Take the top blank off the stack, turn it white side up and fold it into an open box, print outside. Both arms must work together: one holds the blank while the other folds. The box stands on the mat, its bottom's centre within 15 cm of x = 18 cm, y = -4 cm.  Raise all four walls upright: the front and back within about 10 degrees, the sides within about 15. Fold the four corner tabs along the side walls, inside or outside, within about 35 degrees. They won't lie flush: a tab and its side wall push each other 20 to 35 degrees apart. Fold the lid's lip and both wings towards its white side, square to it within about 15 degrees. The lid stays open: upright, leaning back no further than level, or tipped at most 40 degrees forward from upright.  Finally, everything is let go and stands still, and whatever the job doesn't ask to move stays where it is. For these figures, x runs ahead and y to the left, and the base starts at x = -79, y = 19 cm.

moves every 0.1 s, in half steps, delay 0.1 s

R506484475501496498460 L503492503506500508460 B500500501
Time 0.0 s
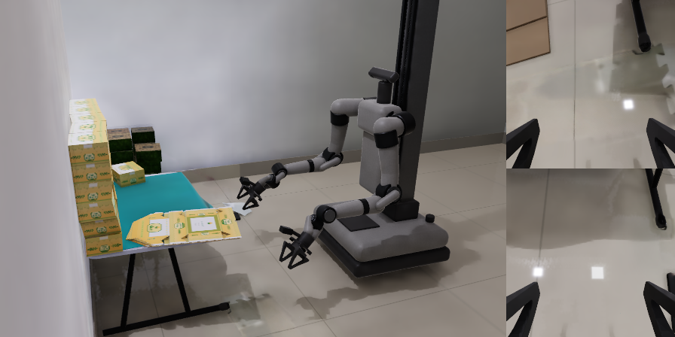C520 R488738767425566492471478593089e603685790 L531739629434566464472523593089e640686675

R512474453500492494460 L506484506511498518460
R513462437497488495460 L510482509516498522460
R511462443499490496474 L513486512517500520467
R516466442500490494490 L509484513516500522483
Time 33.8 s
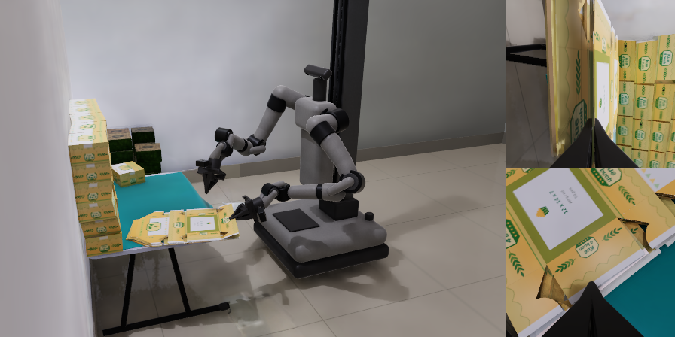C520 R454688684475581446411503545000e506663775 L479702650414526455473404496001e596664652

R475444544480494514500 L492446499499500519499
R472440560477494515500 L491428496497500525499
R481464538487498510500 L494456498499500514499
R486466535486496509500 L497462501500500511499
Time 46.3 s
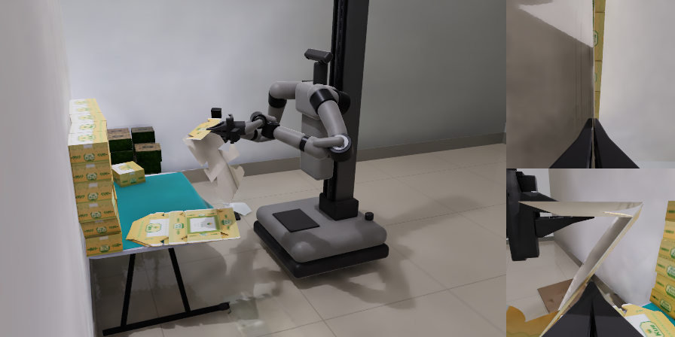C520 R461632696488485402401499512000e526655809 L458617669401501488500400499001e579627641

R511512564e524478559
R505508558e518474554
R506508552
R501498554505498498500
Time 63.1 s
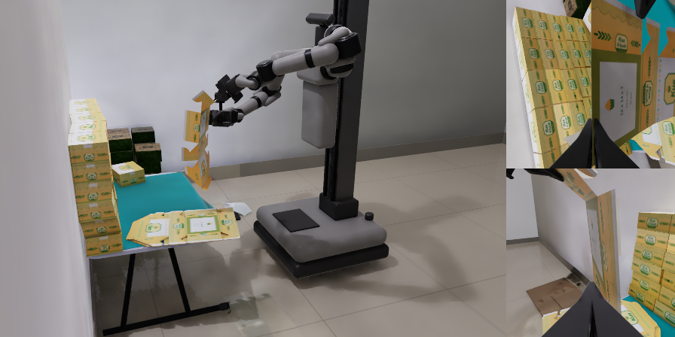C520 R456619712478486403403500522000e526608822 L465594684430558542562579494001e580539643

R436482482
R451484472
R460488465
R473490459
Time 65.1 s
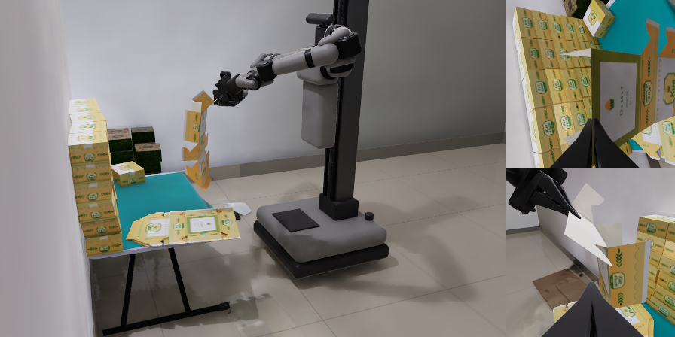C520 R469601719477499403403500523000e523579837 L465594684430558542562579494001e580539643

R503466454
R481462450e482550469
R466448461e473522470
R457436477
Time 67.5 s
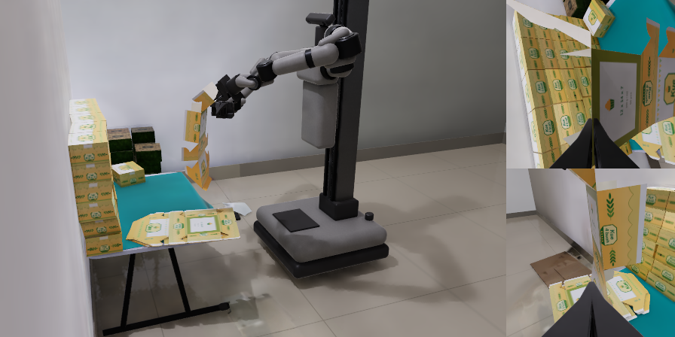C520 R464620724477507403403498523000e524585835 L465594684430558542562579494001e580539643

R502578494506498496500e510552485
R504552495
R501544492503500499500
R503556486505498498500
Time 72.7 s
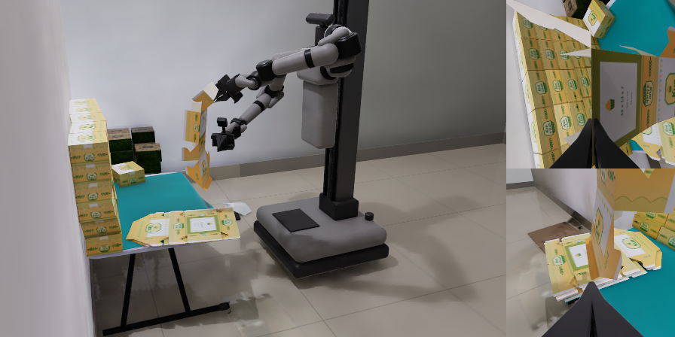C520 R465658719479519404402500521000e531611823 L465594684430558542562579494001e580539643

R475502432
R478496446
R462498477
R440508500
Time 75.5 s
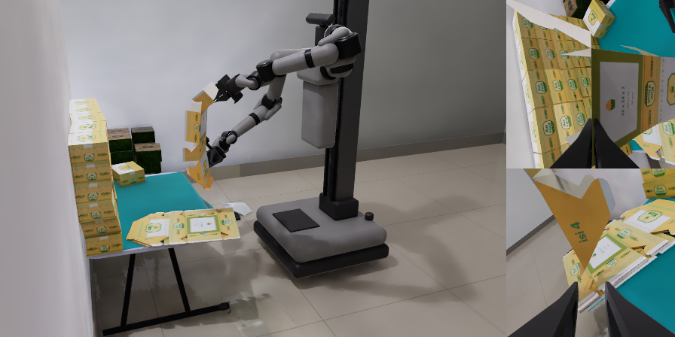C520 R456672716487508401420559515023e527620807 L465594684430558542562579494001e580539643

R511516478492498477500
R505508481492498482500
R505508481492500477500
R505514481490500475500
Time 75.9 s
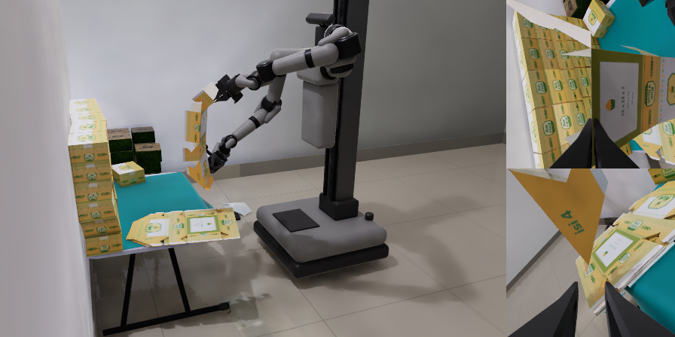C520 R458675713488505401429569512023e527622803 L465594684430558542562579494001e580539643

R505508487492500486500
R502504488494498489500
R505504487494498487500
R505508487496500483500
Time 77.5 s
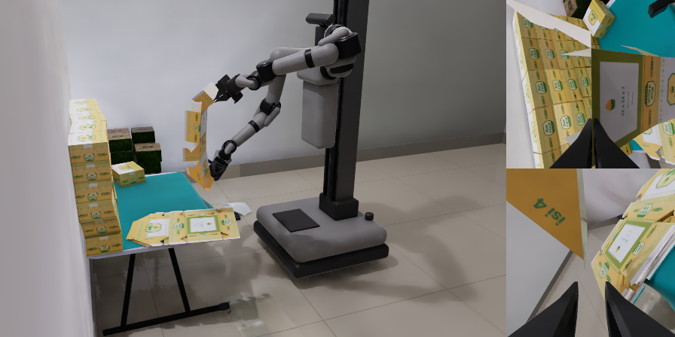C520 R460679709489500401443582506023e525624797 L465594684430558542562579494001e580539643

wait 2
R508498484
R514498469
R514496465
R511496466
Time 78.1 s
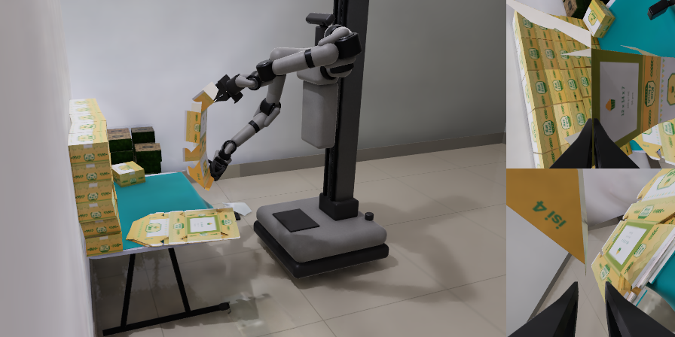C520 R461678704489499401444582506023e525624795 L465594684430558542562579494001e580539643

R503500475
R502500477
R504504484
R501502487
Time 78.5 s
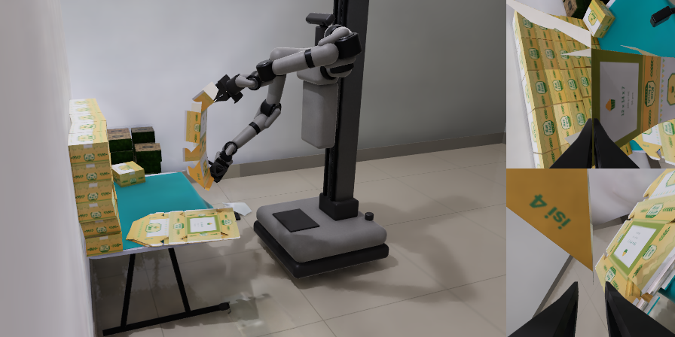C520 R462678701489499401444583505023e525625793 L465594684430558542562579494001e580539643

R498502484
R498502482
R499500480
R501500487
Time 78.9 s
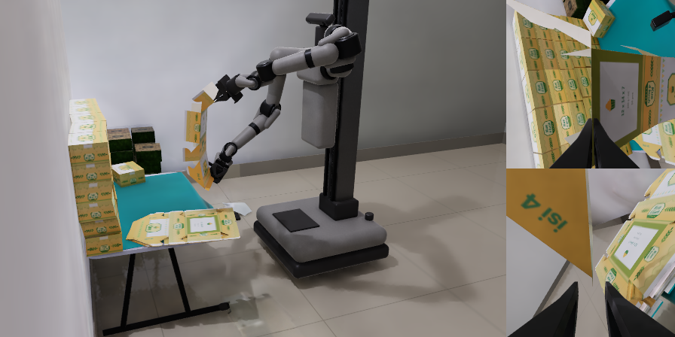C520 R461678698490499401444583505023e525625791 L465594684430558542562579494001e580539643

R500502494
hold
hold
R501500498501500503477
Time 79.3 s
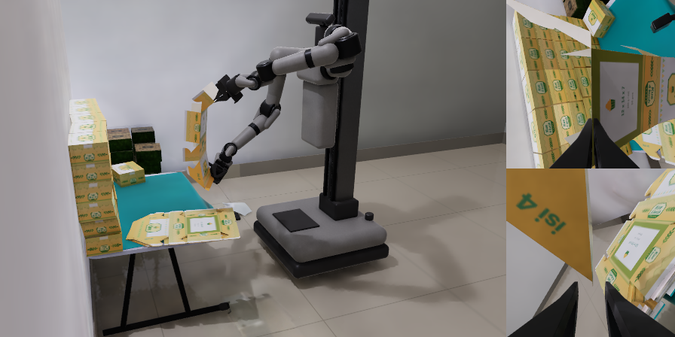C520 R461678698490499401444583505023e525625791 L465594684430558542562579494001e580539643

R501500498501500503477
R498500499502500501489
hold
hold
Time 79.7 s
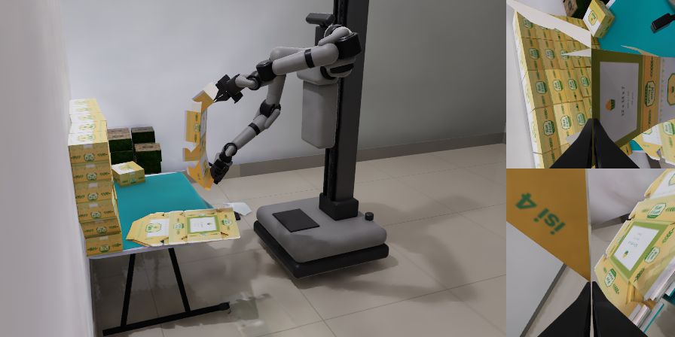C520 R461679698489500401444582506001e525625791 L465594684430558542562579494001e580539643

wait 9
R498500499502500518499
R496502500502500533499
R497504501502500539499
R498502499502498539499
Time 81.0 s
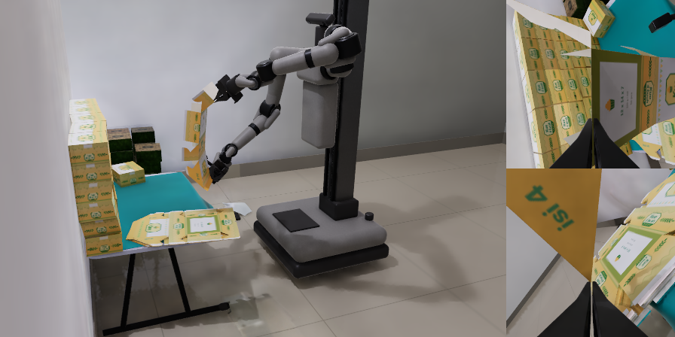C520 R460679698489501401426567508001e525625789 L465594684430558542562579494001e580539643

R498502499502498539499
R498502499502500539499
R496502500502500539499
R496500500502500539499
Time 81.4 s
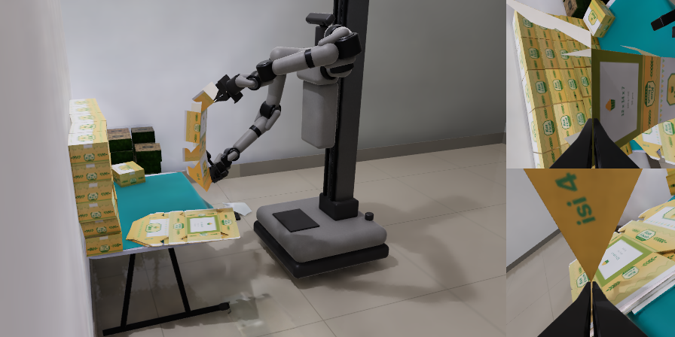C520 R459680698490501401412546509001e525626786 L465594684430558542562579494001e580539643

R496500500504500540499
R494502500504500540499
R491500501504500540499
R494500500502500539499
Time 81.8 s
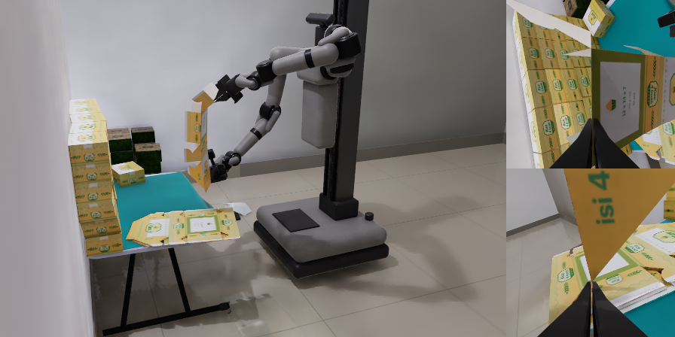C520 R458681698489501401402515511001e523625779 L465594684430558542562578494001e580539643

R494498500502498539499
R495498496503498537499
R499496491503498537499
R506494483501498537499
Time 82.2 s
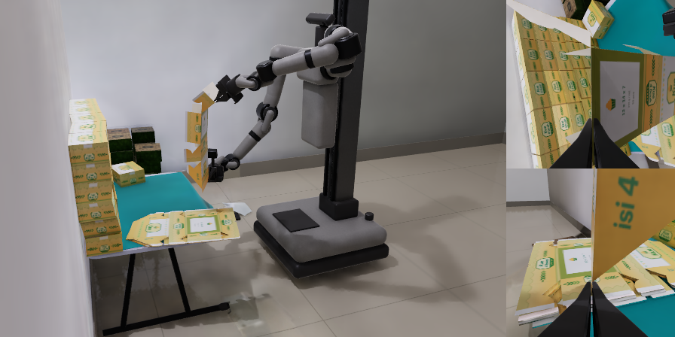C520 R455681700489502401401490510001e520625771 L465593684430558542561579494001e580540644

R500500489501498541499
R493506502503500542499 L502508501
R492508505503500542499 L502508501
R493506506503500542499 L504504501
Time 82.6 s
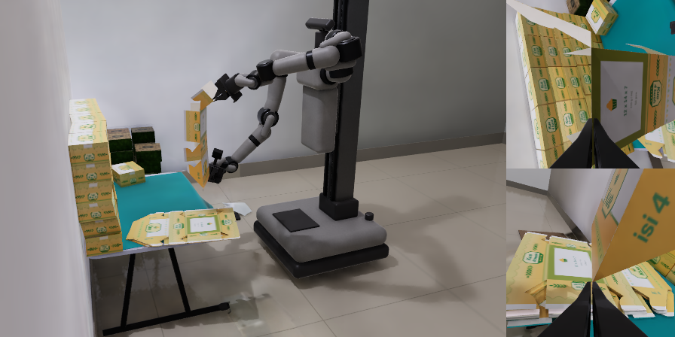C520 R455680698490501401408463509001e520631771 L464593683429557541561579495001e581543644

R494504504503500542499 L504500501
R490500503503500542499
R488492498502498539499 L498490499
R491488495502498546499 L499490497
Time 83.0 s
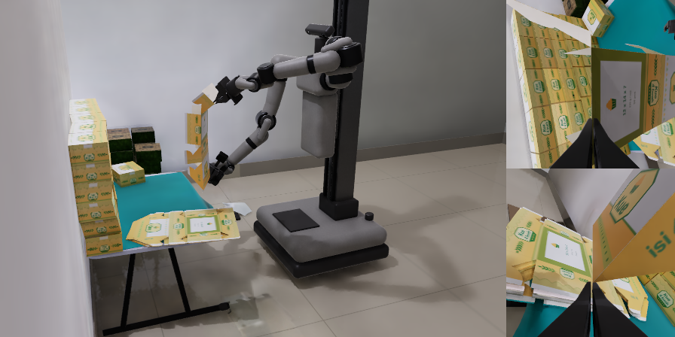C520 R454680699490502400422438506001e517634771 L464594683430558542561579494001e583547645

R496498500502500544499
R495500502502500539499e453464505
R489490502503500542499e463468507 L498490499
R482490508505500543499 L499494504
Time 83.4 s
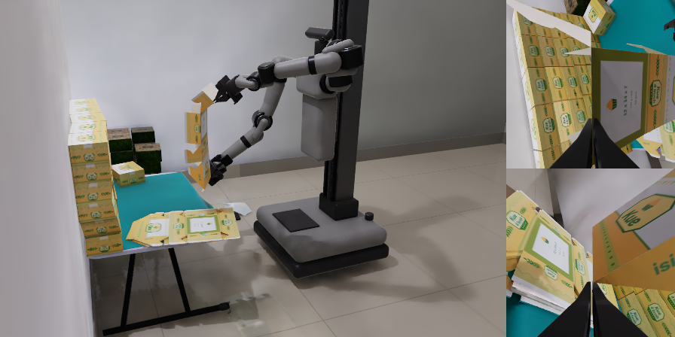C520 R455679697491500400443418505001e514634771 L464594682430558541561579494001e583548645

R483492511505502543499e506504496 L500496504
R488492504503502542499e531542503
R494494498502502539499
R503502499502500539499 L500506500
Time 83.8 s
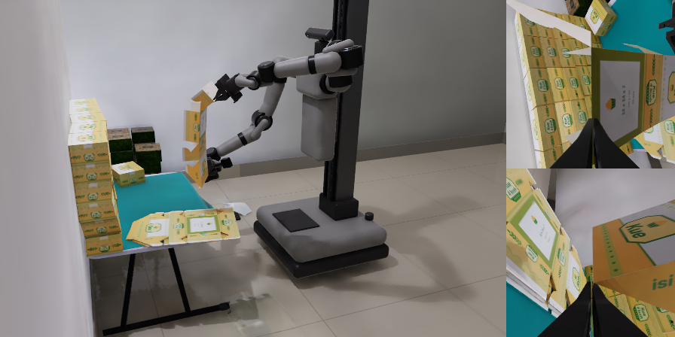C520 R452675698491500400474404502001e516638773 L464592683430558541561579494001e584550645

R500510504504500523499 L500506500
R500518506502502507499 L499504502
R500514504
R500508504 L500492500
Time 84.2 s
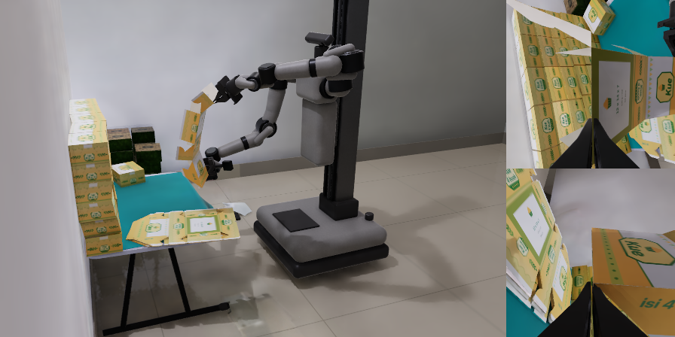C520 R452676698491500400481402501001e519643775 L464594682430558541562578494001e584552646

R500508504 L500492500
R500508504 L499494502
R499506502 L499496502
R499504502
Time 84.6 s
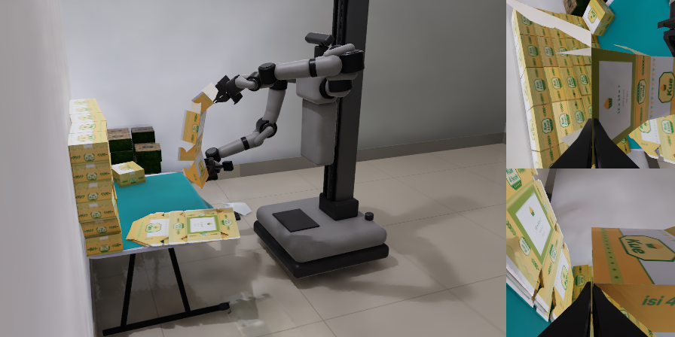C520 R452677699490501400480402501001e520644775 L464594683430558541562578495001e584552646

hold
hold
hold
hold
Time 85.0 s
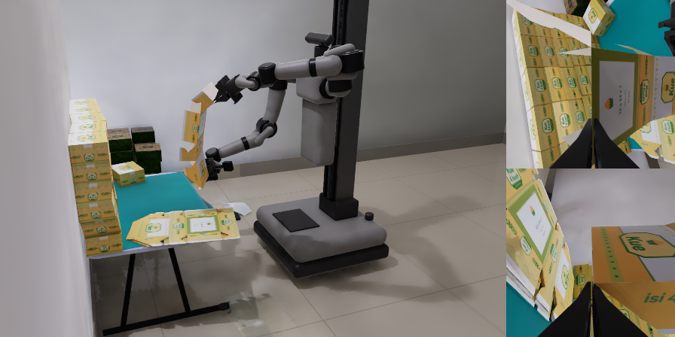C520 R452677699490501400480402501001e520644775 L464594683430558541562578495001e584552646

hold
hold
R500502500500500504499
R500502500502500507499
R500506500501498509499
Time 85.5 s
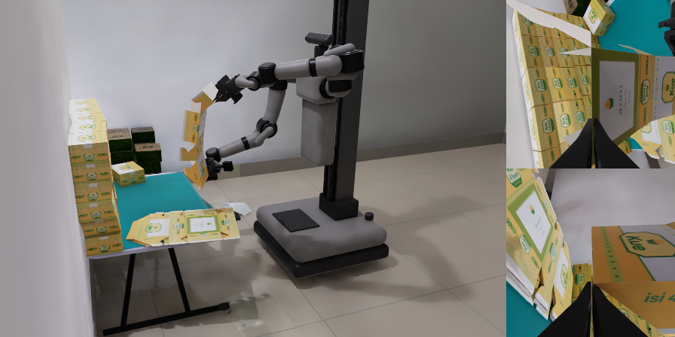C520 R452677699490501401482402501001e520645776 L464594683430558541562578495001e584552646

R500506500500498511499e505528510
R503508499500498506499 L501504498
R505510498 L501506498
R503504497
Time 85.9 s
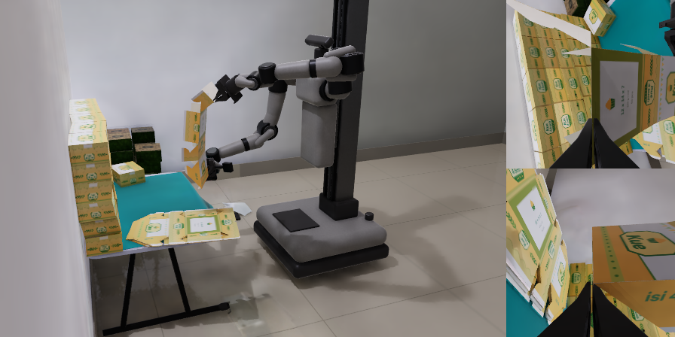C520 R451677699490501401487401500001e521647777 L464594683430558542561579494001e585553646

hold
hold
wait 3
R500500500501500509499
R500500500502500516499
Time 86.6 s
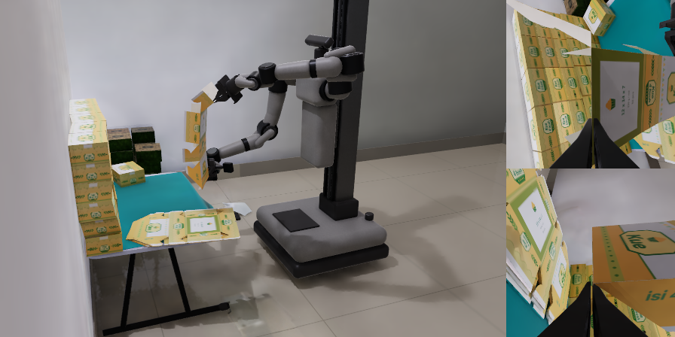C520 R452677699490501400490401500001e521648777 L464593683430558542562579495001e585554646

R498500499500500511499
R500506500 L500508500
R502506501500500500514
R502506501501500503507
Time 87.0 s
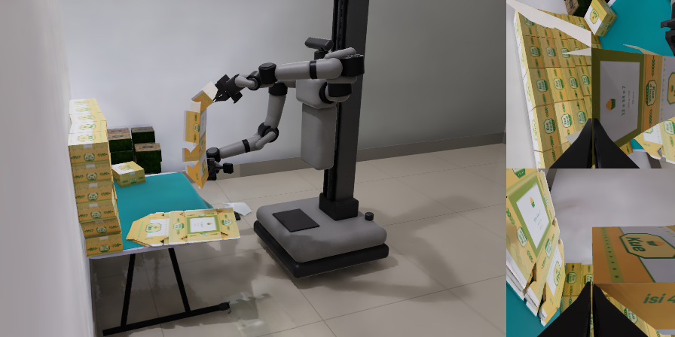C520 R452677699490501401493400499006e522650778 L464593683430558542561579494001e585555646

R500506500500500500505
hold
R502500529
R506502558
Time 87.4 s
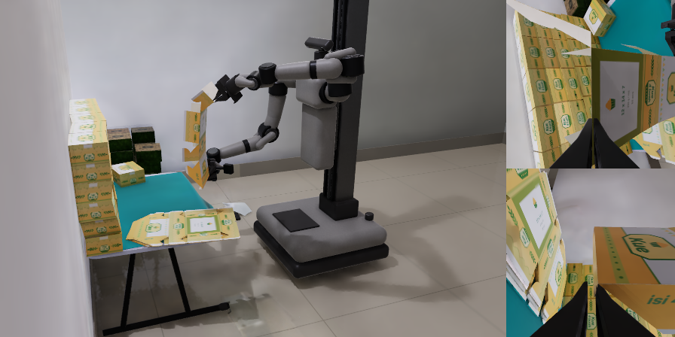C520 R452677701490501401493400500007e524651780 L464593683430558542562579494001e585555646

R502502572502504488493
R502504567507506477493
R503502548508508469500
R500498539507510466500
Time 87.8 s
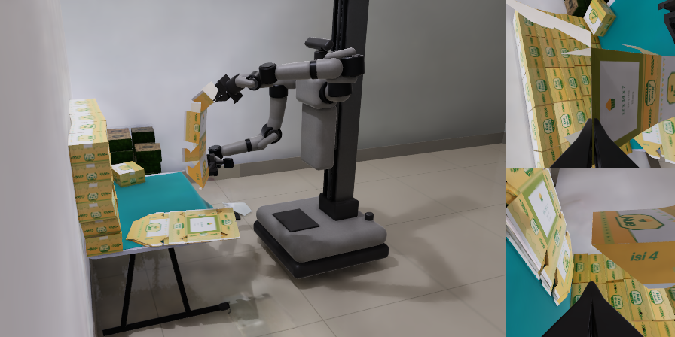C520 R451677713485507401480402496000e528653785 L464593683430558542562579494001e585555646

R498496533505510465500e532510551
R495500535507510464500e528504567
R493506545512510464500
R496504543509512465500
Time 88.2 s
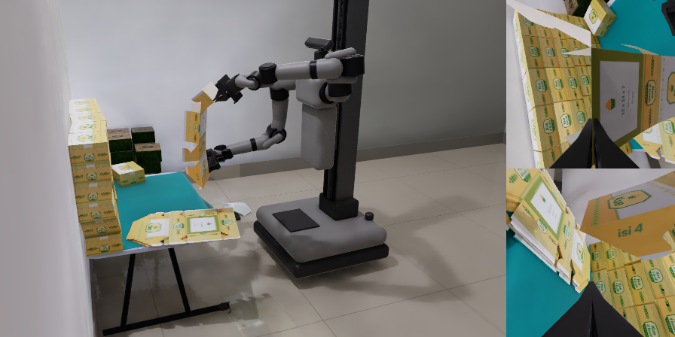C520 R449674720479515403453412496000e535655794 L464593683430558542562579494001e585555646

R499502536509510465500
R499502536509510465500
R496500537509510465500
R496498539507510464500
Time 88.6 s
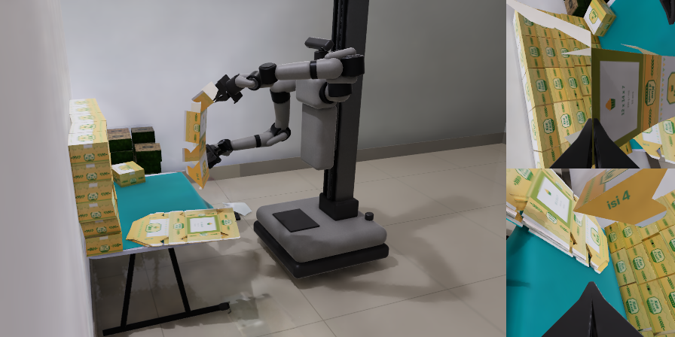C520 R448674726478525406434425496000e539655801 L464593683430558542562579494001e585555646

R495500541507512464500
R496498539509512465500
R496498537509510465500e509492531
R494496538507510466500e501490530
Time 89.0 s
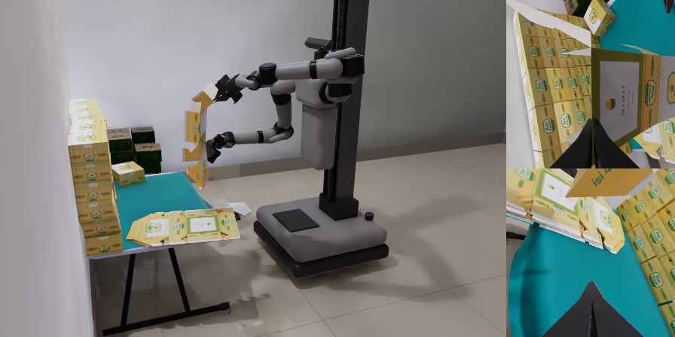C520 R446673734478537410415447499000e543654807 L464593683430558542562579494001e585555646

R493494540509510467500
R494496538509510465500
R494494536507510464500
R492492538507512466500
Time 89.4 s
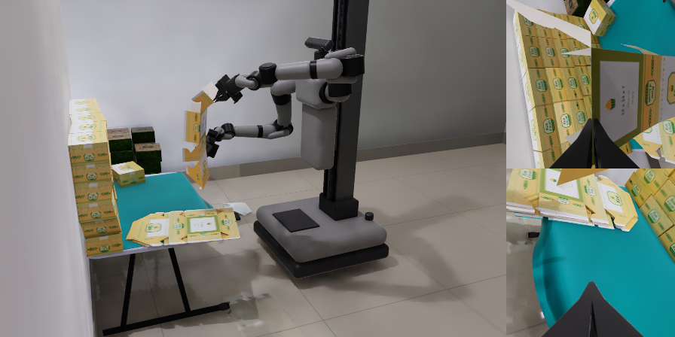C520 R445673742482547414404471504000e542652810 L464593683430558542562579494001e585555646

R495492524505506482500
R493490517504504484500
R495492519503506480500
R493490523505506481500
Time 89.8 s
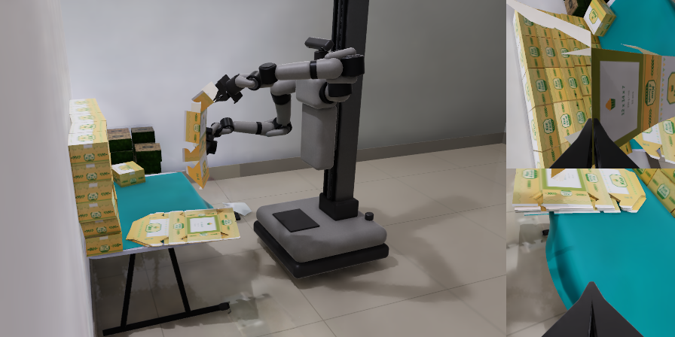C520 R445673746485552416402484508000e541650812 L464593683430558542562579494001e585555646

R494488515504504491500
R496492509501502492500
R498494512502502488500
R493494517503504486500
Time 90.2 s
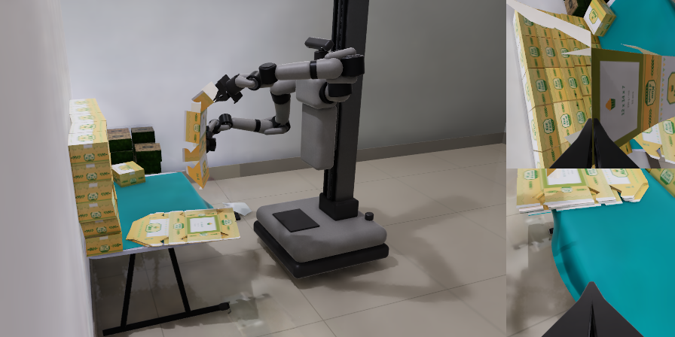C520 R445672748488555417401493510000e539649813 L464593683430558542562579494001e585555646

R491492518502506488500
R493492517503504486500
R496496511503502493500
R496494505
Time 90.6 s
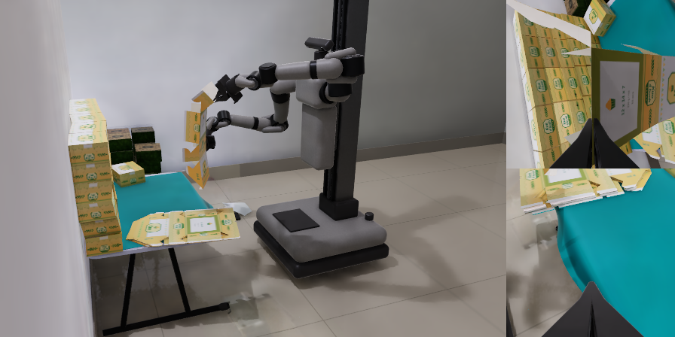C520 R443671751490557419401500512000e537647814 L464593683430558542562579494001e585555646

R497500503
R497498503
R497498503
R499500504
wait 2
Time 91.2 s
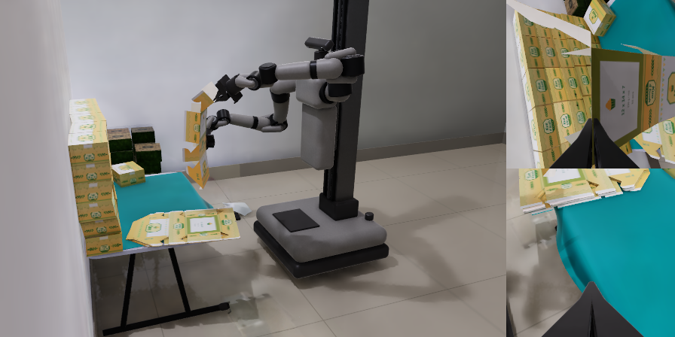C520 R443670751489557419401500513000e536647814 L464593683430558542562579494001e585555646

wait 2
B505497500
B509495500
B513492500
B516491500
B517490500
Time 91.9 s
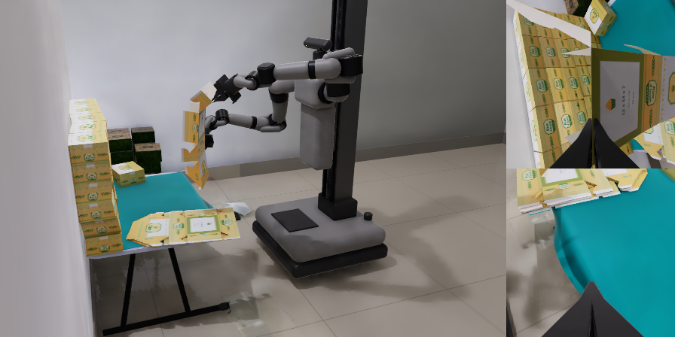C520 R440670751489557419401500513000e533647814 L461593683430558542562579494001e582555647

B517490500
B517490500
B516490500
B516490500
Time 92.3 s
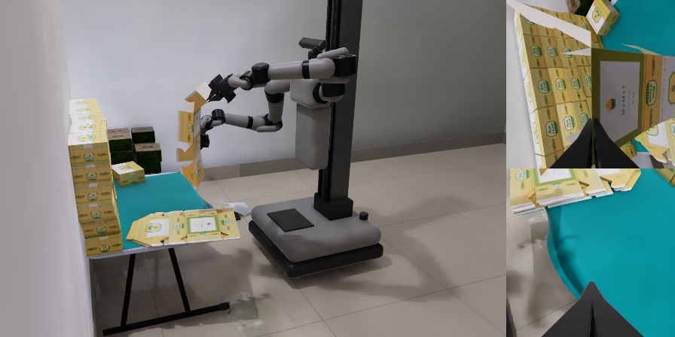C520 R435670752489557419401500513000e528647815 L456593684430558542562579494001e577555647

B516490500
B516490500
B517490500
B517490500
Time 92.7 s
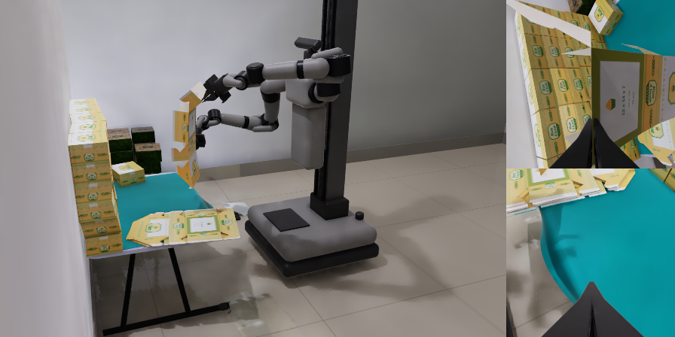C520 R431670753489557419401500513000e524647816 L452593685430558542562579494001e573555648

B517490500
B516490500
B516490500
B516490500
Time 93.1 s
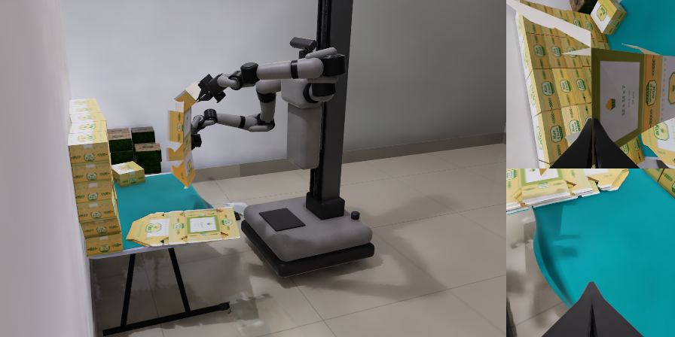C520 R426670754489557419401500513000e519647817 L447593686430558542562579494001e568555649

B516490500
B516490500
B516490500
B516490500
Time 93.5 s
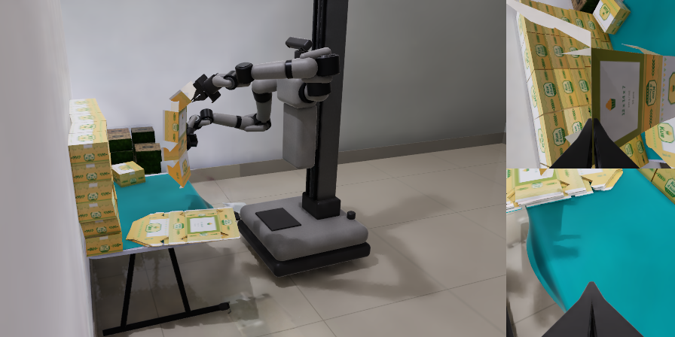C520 R421670755489557419401500513000e514647818 L442593686430558542562579494001e563555650

B517490500
B517490500
B517490500
B516490500
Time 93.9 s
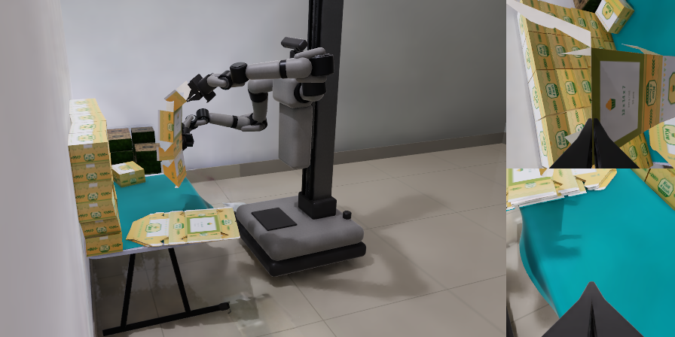C520 R417670755489557419401500513000e510647818 L438593687430558542562579494001e559555650

B516490500
B516491500
B516491500
B517491500
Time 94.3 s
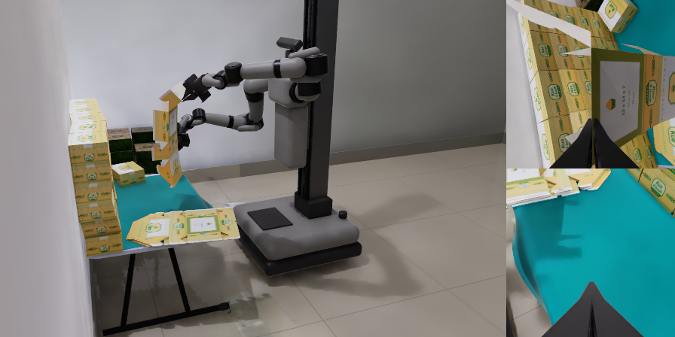C520 R411670756489557419401500513000e505647819 L432593688430558542562579494001e553555651

B516490500
B517490500
B512492500
B508495500
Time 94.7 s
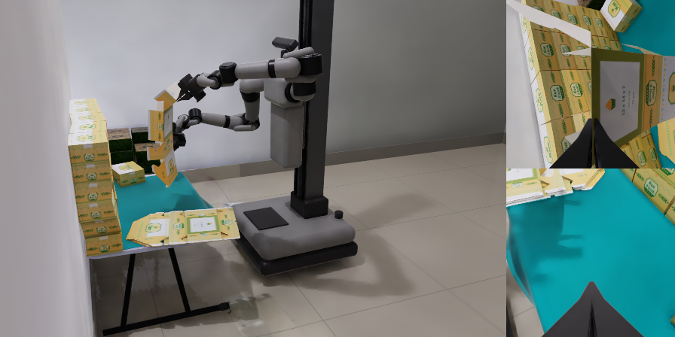C520 R407670757489557419401500513000e501647820 L428593689430558542562579494001e550555652

hold
hold
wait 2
L481516516
L461530534
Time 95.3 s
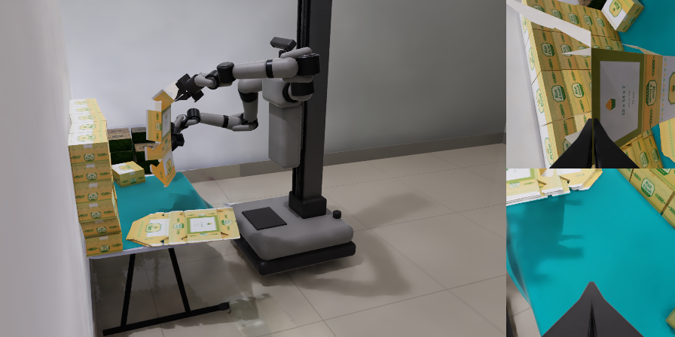C520 R406670757489557419401500513000e500647820 L426594690430558541562578494001e545556652

L459534544
L457538544
L452538539
L457536539
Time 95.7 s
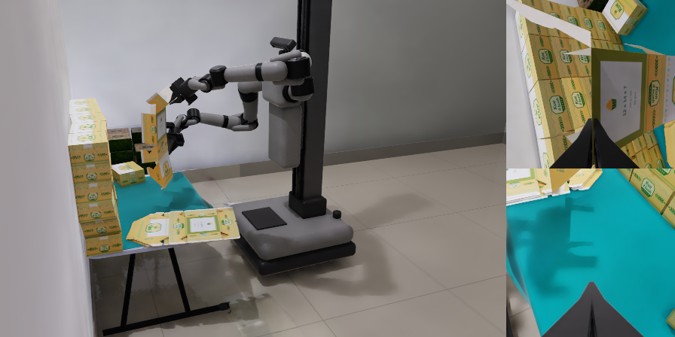C520 R406670757489557419401500513000e500647820 L418600697430558541562578494001e537559652

L457536545
L452536541
L457536539
L457534544
